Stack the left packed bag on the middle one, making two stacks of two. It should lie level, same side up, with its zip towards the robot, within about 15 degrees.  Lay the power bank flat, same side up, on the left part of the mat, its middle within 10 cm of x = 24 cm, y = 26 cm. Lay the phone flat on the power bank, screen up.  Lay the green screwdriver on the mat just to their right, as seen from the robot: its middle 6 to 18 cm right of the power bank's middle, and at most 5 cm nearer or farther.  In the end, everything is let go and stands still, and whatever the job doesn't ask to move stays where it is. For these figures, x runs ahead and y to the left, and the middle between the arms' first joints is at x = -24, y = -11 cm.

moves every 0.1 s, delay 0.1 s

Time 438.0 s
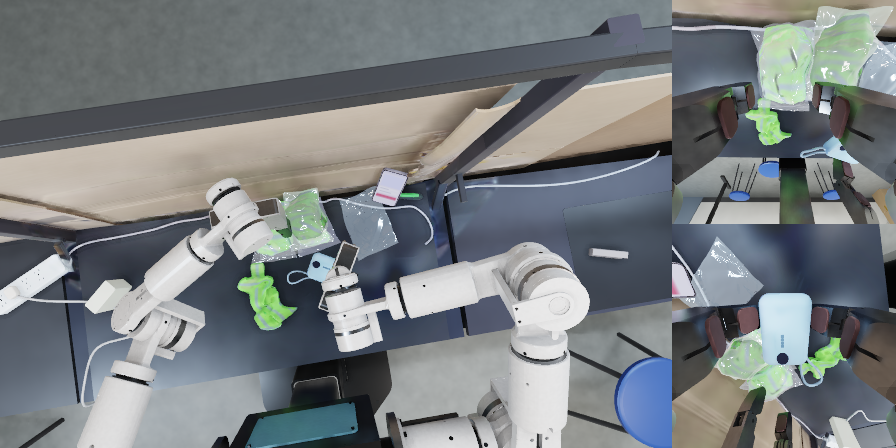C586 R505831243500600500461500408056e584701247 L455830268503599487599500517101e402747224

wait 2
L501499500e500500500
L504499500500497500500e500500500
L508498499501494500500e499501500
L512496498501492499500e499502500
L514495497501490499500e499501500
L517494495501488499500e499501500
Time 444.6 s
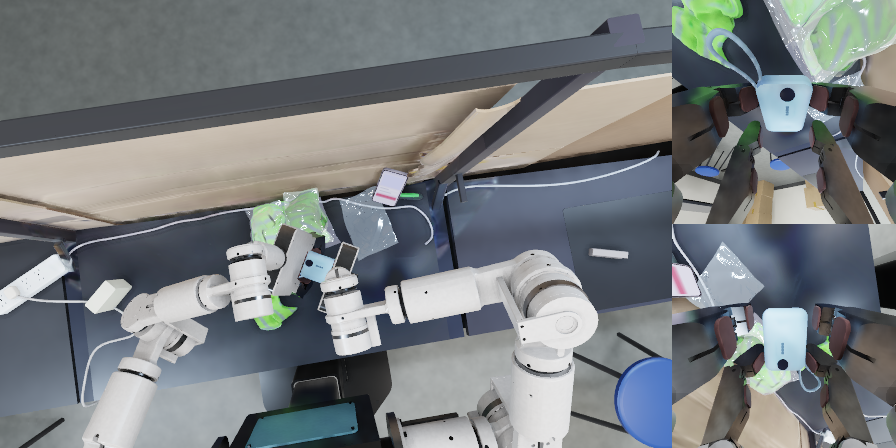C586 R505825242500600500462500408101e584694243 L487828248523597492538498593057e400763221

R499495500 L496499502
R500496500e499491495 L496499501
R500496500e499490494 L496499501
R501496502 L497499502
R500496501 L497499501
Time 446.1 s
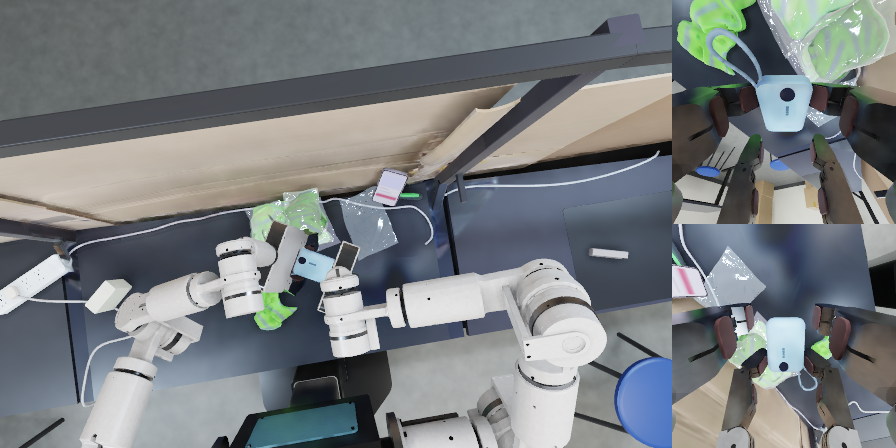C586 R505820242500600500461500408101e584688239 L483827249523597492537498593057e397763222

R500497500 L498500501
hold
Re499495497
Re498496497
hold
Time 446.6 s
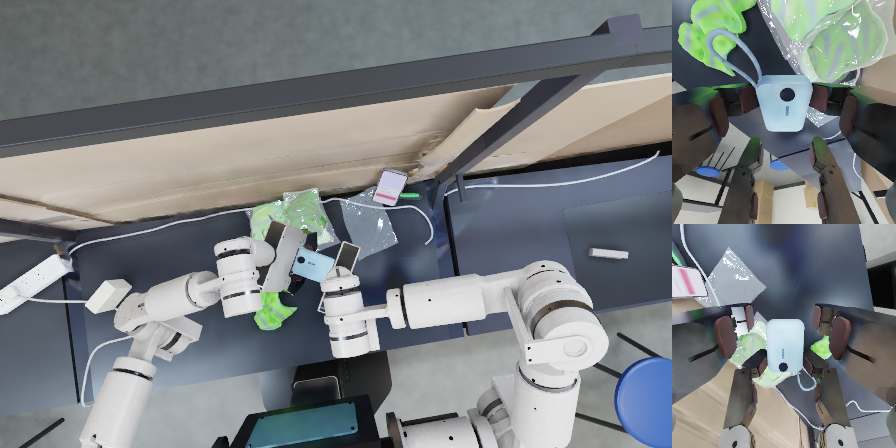C586 R505819242500600500461500408101e584687239 L482827250523597493537498593057e396763222

hold
hold
L494502499498501498490e493505499
L479506498495502494490e474518496
L459511497491502488490e451532490
L440513497490501484490e432543480
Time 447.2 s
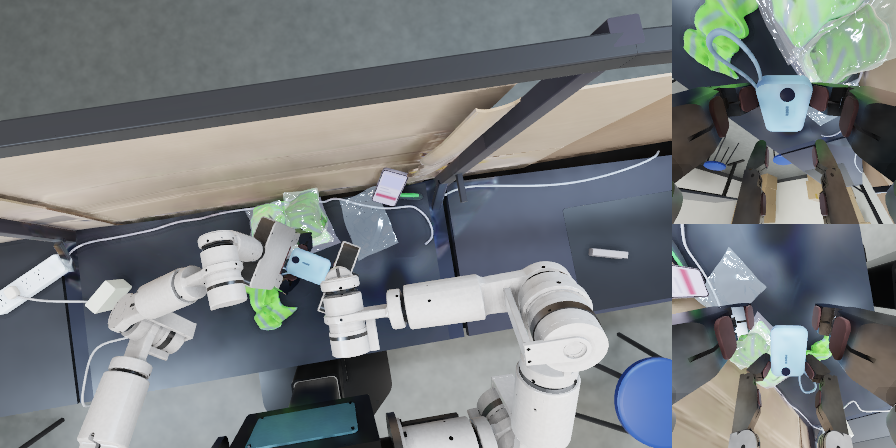C586 R505819242500600500461500408101e584687239 L478827250527596489540499592057e392765221

L426513498493500482490e424545469
L420511498498499482490e423541460
L421508497501498485490e431532456
L433505497503498490490e447521462
L458503498503498495490e469511475
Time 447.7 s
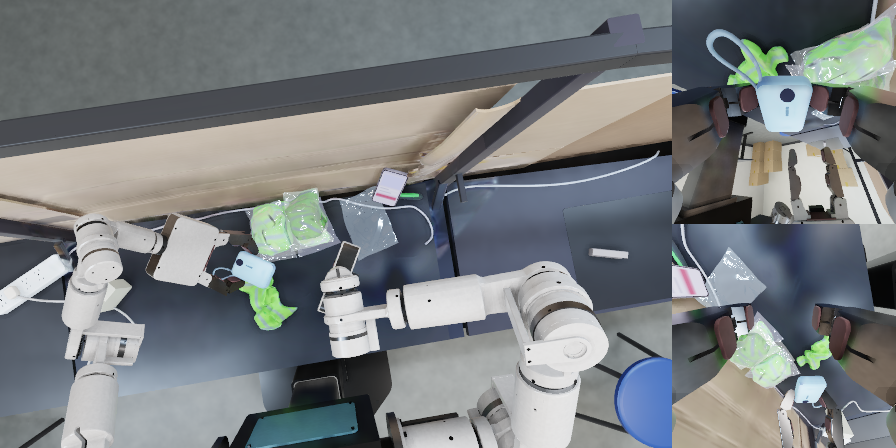C586 R505819242500600500462500408101e584687239 L438833247555581481541493591057e354786204

L483502499e488504490
L497501499
hold
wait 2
L470517505500499505490e486495495
L399551510500497514490e455484480
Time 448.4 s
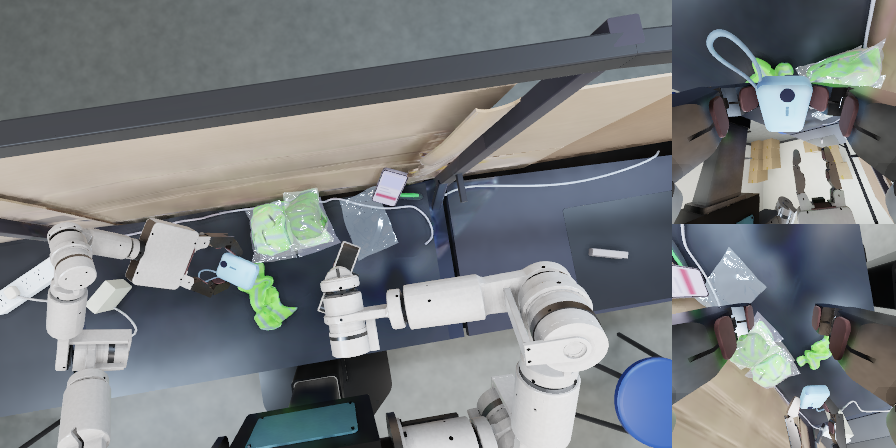C586 R505819242500600500462500408101e584687239 L429835247557581484540490591057e345788197

L341568503499496522490e435474466
L396540497498496514490e460482478
L435520494498497509490e477488486
L464510496499500505490e488493492
L485503498
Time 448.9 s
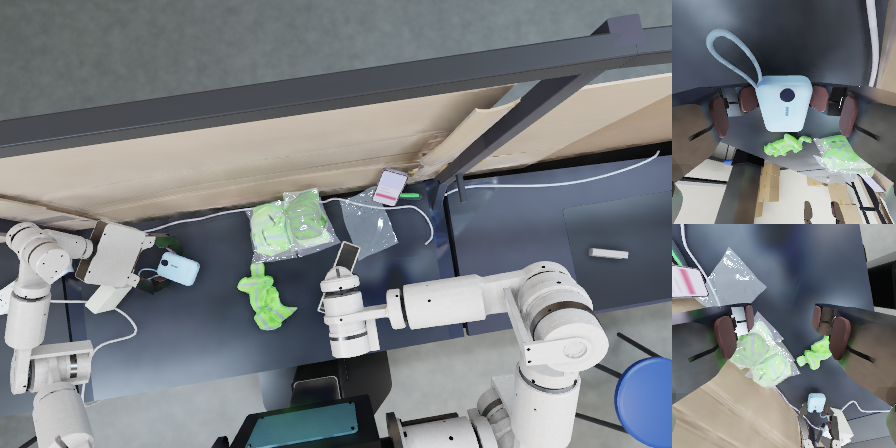C586 R505819242500600500462500408101e584687239 L380856247537592484537501593057e327781188

hold
hold
hold
L500506499
L500512500
L500514500
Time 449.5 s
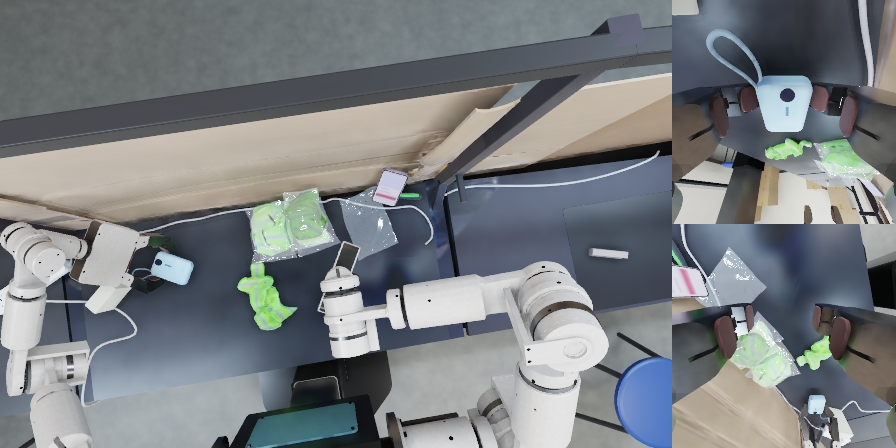C586 R505819242500600500462500408101e584687239 L377857248536592485537501593057e326780187

L500515499
L501511499
L501502499500500500527
L500495500500500500527
L500496500500500500540
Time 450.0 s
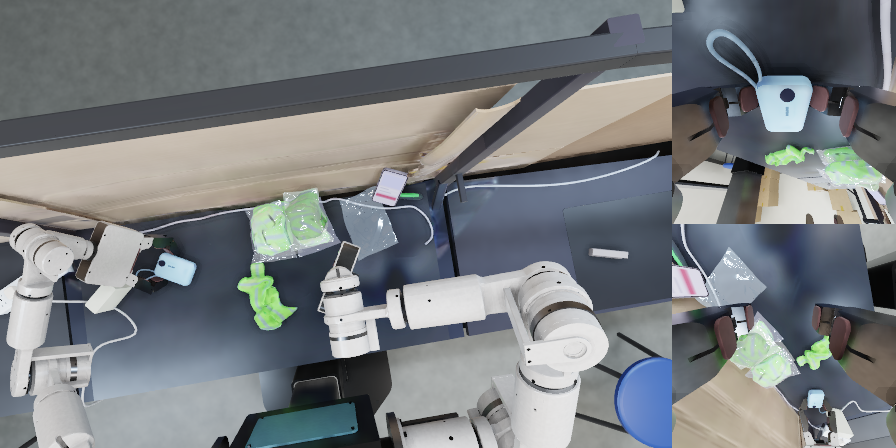C586 R505819242500600500462500408101e584687239 L378862247536592484537501593067e327782186

L500499500500500500526
L500500500500500500516
hold
hold
hold
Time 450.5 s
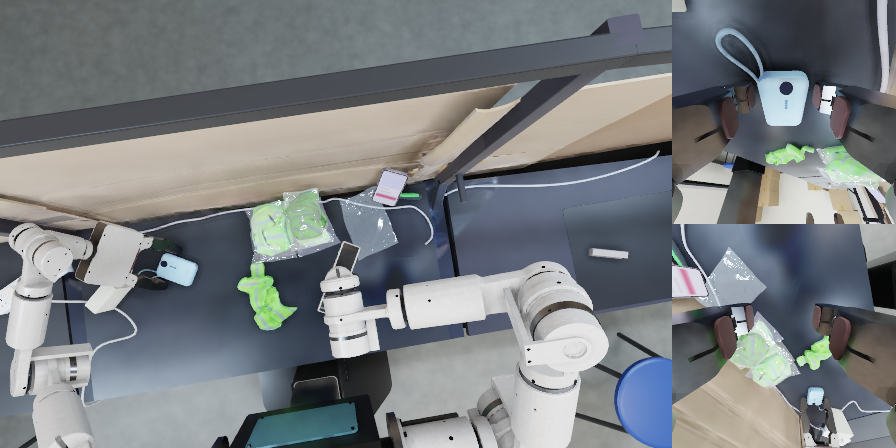C586 R505819242500600500462500408101e584687239 L378861247536592484538501593102e327782186

hold
L501494500
L501488500
L501486500
L501486500
L501485500
L501485500
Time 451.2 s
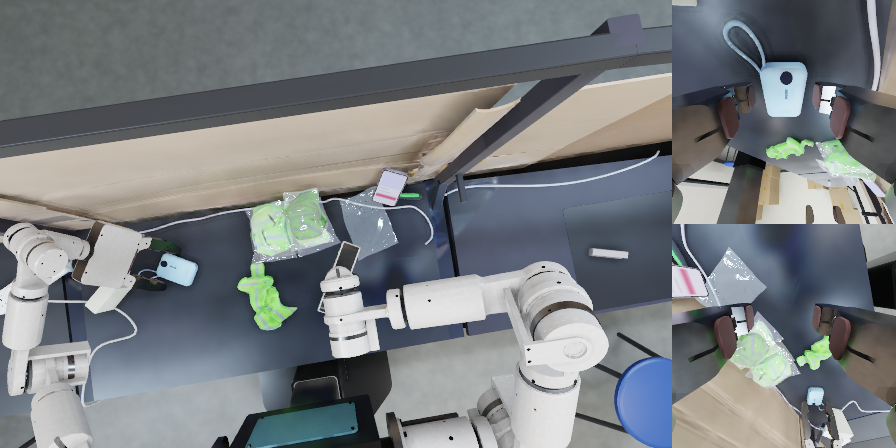C586 R505819242500600500462500408101e584687239 L379855246536592484538501593102e327780187

L501486500
L501486500
L501491500
L500497501
hold
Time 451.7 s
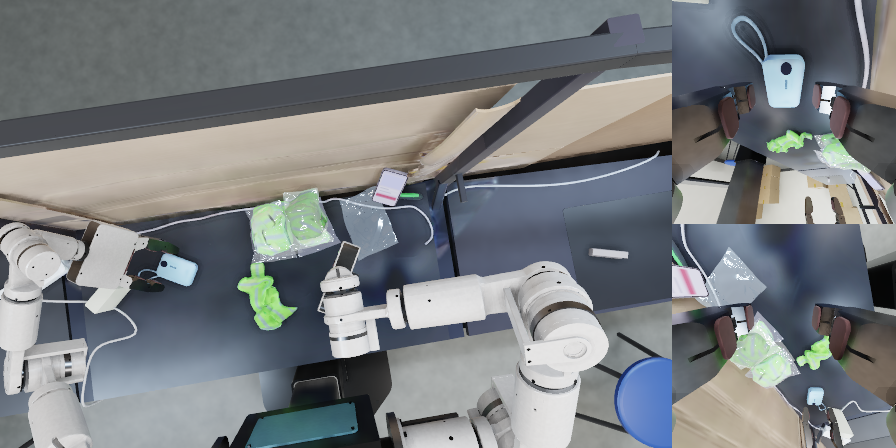C586 R505819242500600500462500408101e584687239 L379849246536592484538501593102e326777188

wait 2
L494493500500497501500e498500498
L478476501501491504500e496497497
L459457501502485508500e494493496
L446446500503480511500e493490497
L442445497504477511500e493490497
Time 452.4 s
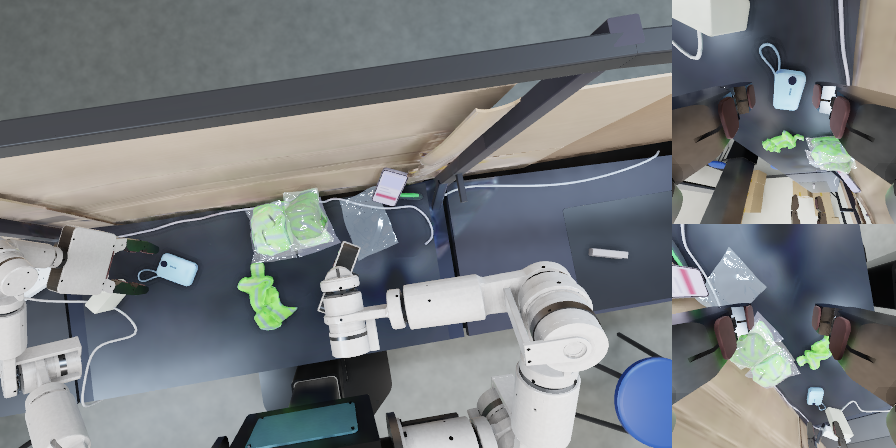C586 R505819242500600500462500408101e584687239 L370839246532594489525503597102e325776188

L449454494505479509500e494492496
L467471495504486505500e496496497
L488488498502495502500e498498499
L498497500
hold
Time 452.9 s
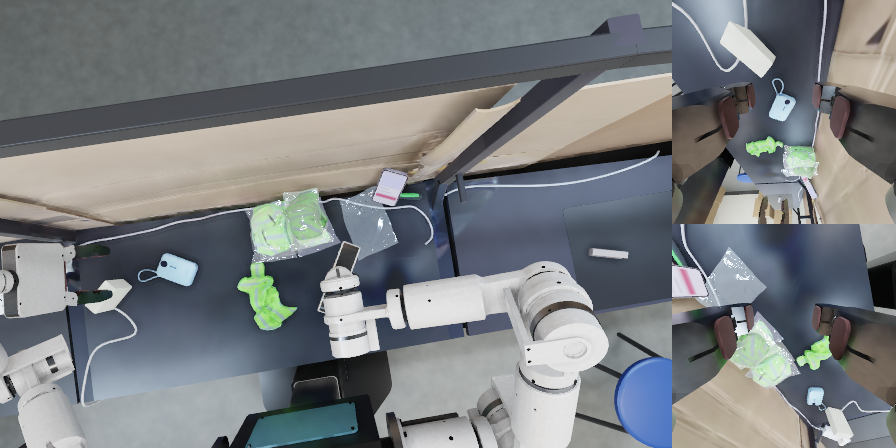C586 R505819242500600500462500408101e584687238 L349820243521598502495499600102e322773186

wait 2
R502503500499502500500e500500500
R507510501498507499500e498499499
R515517505497515497500e496496497
R522523509496522496500e494493495
R527527516497528496500e493491493
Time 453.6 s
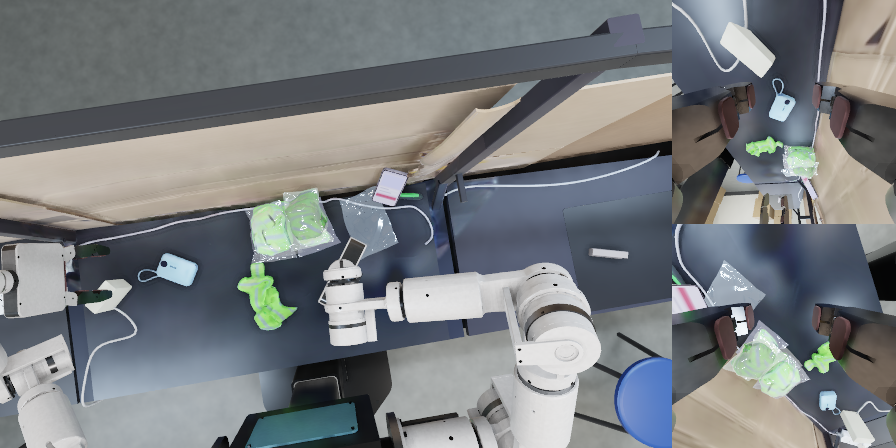C586 R509825243502600496447498415101e583686238 L349820243521598502495498600102e322773186

R530527526499533496500e492490492
R532524537501537496500e491489491
R534519549503539497500e490488489
R535512560506539499500e491487488
R536504568509538500500e491487488
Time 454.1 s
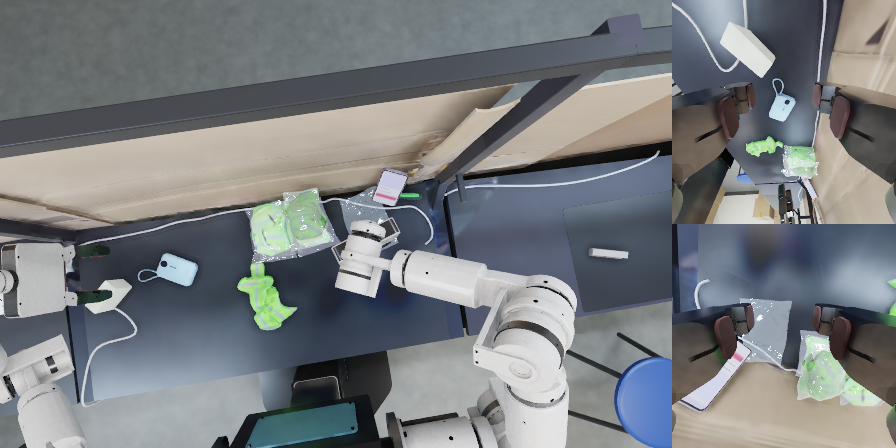C586 R525837261503600494406501466101e578680233 L349820243521598502495498600102e322773186

R536496571511535501500e491488488
R533489569511530501500e491489489
R529485562510525502500e492492491
R522486549509518502500e494493492
R514490529506510501500e496496495
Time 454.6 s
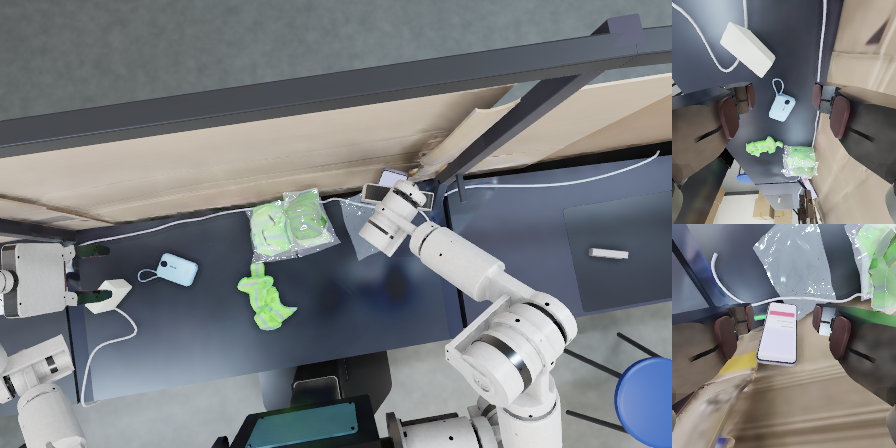C586 R540834295501599511402499522101e575675228 L349820243521598502495498600102e322773186

R505496510502504500500e499498498
R501499502
hold
hold
hold
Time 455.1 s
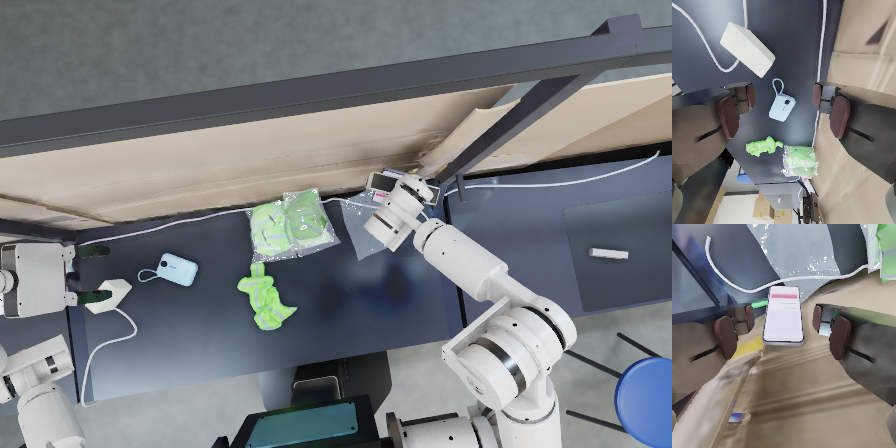C586 R542832300501599514404497528101e574674227 L349820243521598502495498600102e322773186

R500506500
R499512500
R499514499500501500500
R500514499501502500500
R500510499e505505506
R500510500e509507509
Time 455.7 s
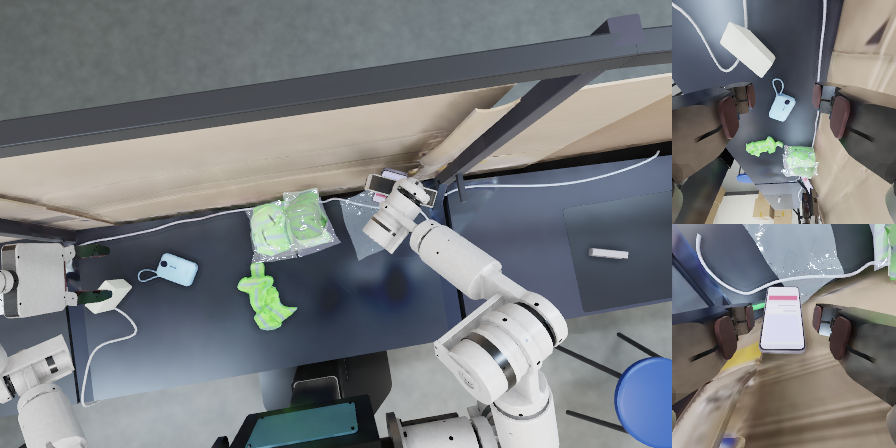C586 R542837300501599515405496530101e572676228 L349820243521598502495498600102e322773186

R499513501
R501515501
R501515501
R500514501
R500513502e506510510
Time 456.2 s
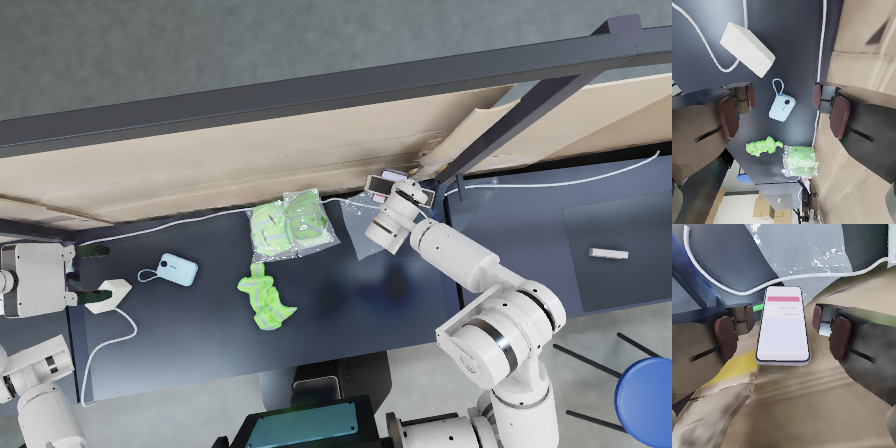C586 R542844301501599515405497530101e573680232 L349820243521598502495498600102e322773186

R501512502e508510510
R500511500
R500508500
R500504500500500500460
R500501500500500500460
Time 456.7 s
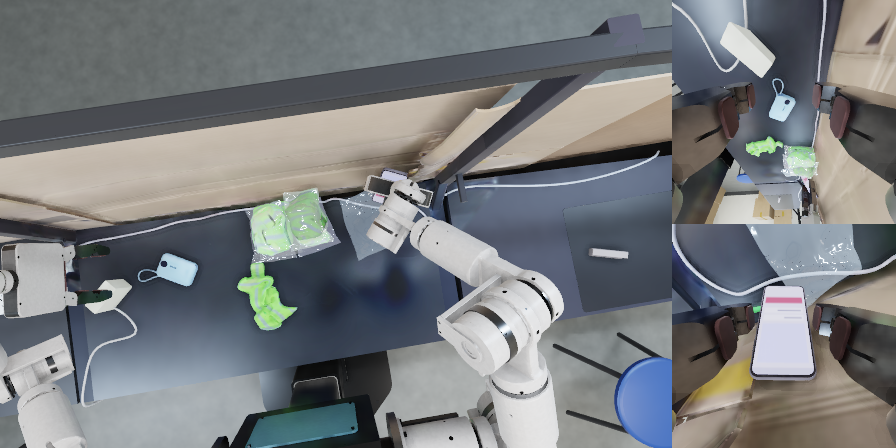C586 R542849302501599515405497530090e574683235 L349820243521598502495498600102e322773186

R500500500500500500460
R500500500500500500460
R500500500500500500460
R500500500500500500460
R500500500500500500460
R500495497
R501490493
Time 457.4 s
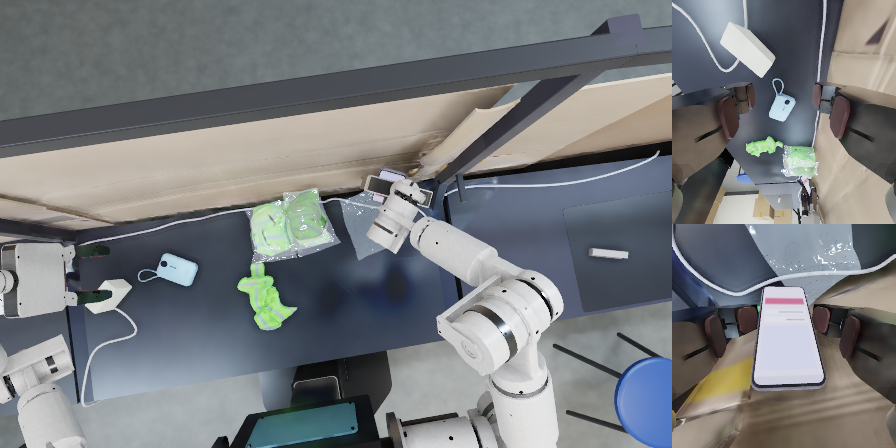C586 R542849302501599515405496530062e574683235 L349820243521598502495498600102e322773186

R502488493e511492495
R501488493e512492496
R500488492
R501489493
R501493497
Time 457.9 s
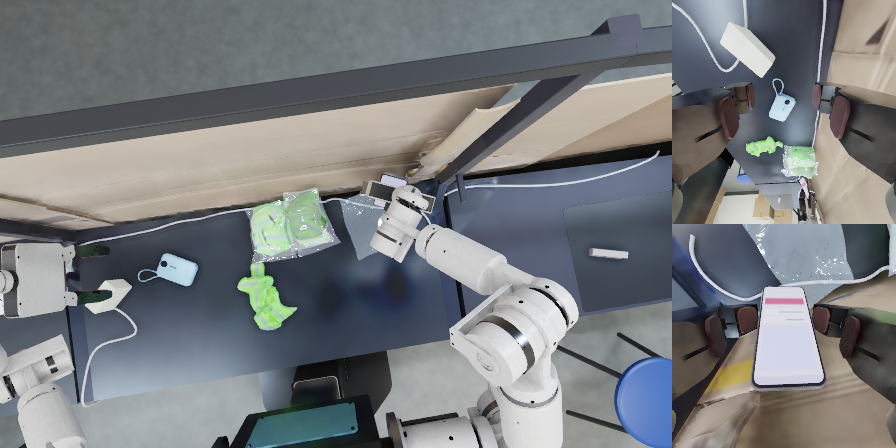C586 R543843298501599515404497529062e578679232 L349820243521598502495498600102e322773186

R500498500
hold
hold
R483490493498501507490e515495498
R442462480496502523490e546484489
R411429475496501534490e567479480
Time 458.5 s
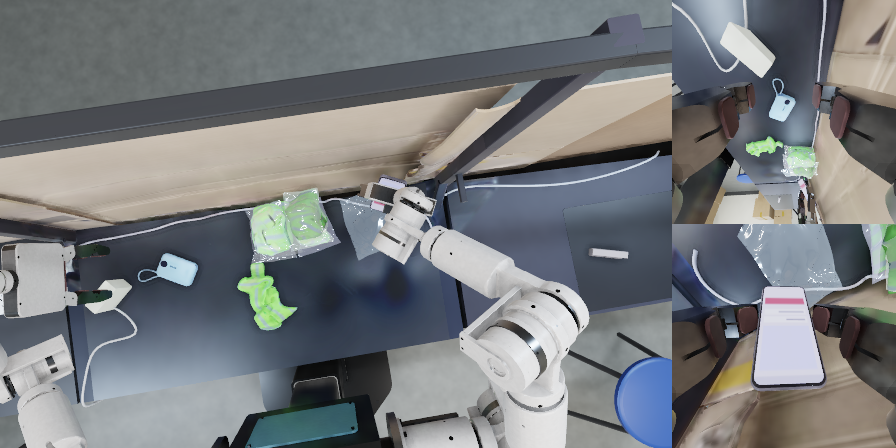C586 R536839294492599513406489531062e582677231 L349820243521598502495498600102e322773186

R425428483499500529490e557485480
R467463495500501513490e527494490
R495492499
R500500500
hold
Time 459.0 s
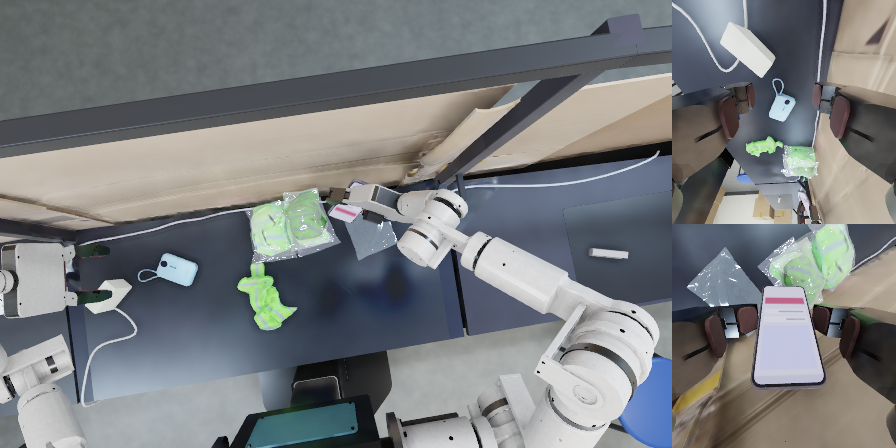C586 R513818288463592510413462532062e600672225 L349820243521598502495498600102e322773186

hold
R490501498500499502490e499502502
R464503493499499507490e493508509
R430506485496498512490e484516519
R399506476493498518490e474526528
R376502469491500523490e468536532
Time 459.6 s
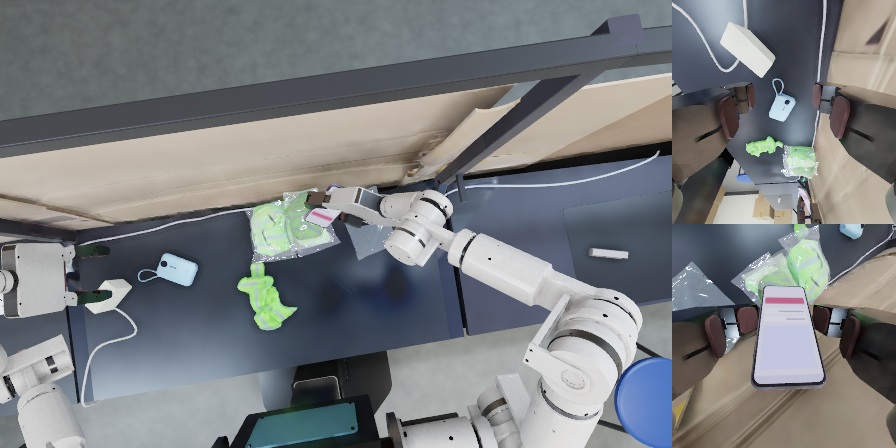C586 R492819284450587506419451532062e596677231 L349820243521598502495498600102e322773186

R363496465489503526490e463545534
R357489463487507528490e459555534
R361484466484511528490e456564530
R372484473481516527490e454571524
R389490483477521523490e454576516
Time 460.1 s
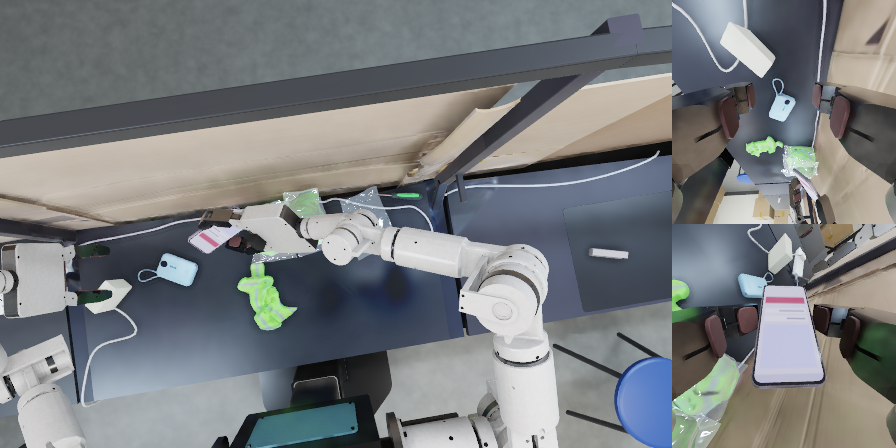C586 R419812268415552500457429555062e576704246 L349820243521598502495498600102e322773186

R411504489474524517490e456577507
R431521490473525511490e458575498
R452541490470526505490e461573490
R468555479470523500490e465567484
R481562468471519496490e470558480
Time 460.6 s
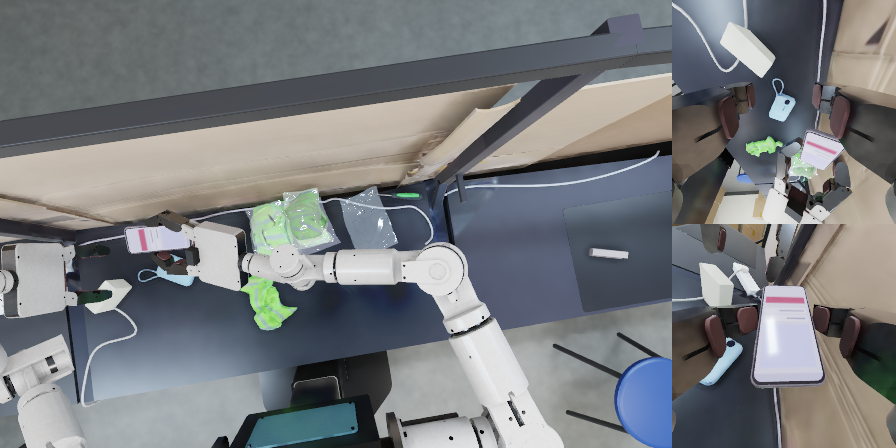C586 R382822264410537523507460592062e554741247 L349820243521598502495498600102e322773186

R490561459473515494490e475548478
R496553456477512493490e480538480
R499539461483508494490e485527483
R499522474490503497490e492515490
R499508489496501499490e498506497
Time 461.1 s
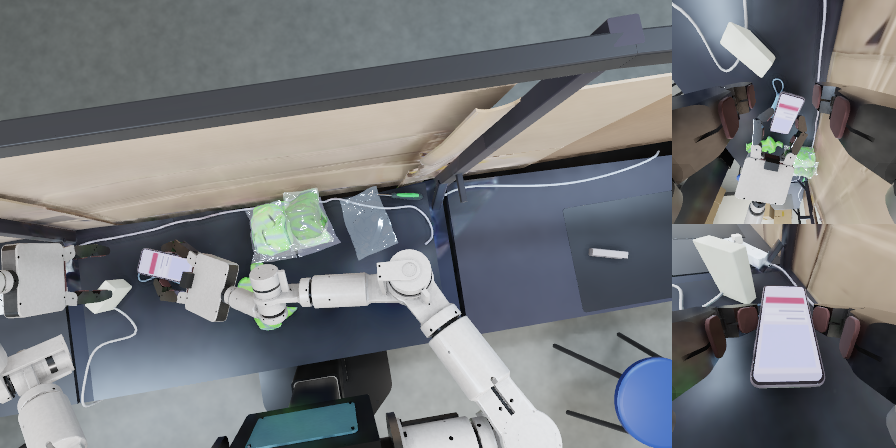C586 R378849246421557524527497596062e543762238 L349820243521598502495498600102e322773186

hold
hold
hold
hold
R500506501
R500512501
